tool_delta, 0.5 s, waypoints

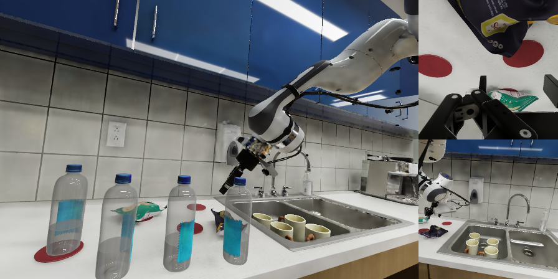R 62 138 626, -56 83 9, -18 -2 -98, 68. Camera 271, -1 -6 100, 100 -8 0

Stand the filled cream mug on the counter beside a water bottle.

R651421453524526542489
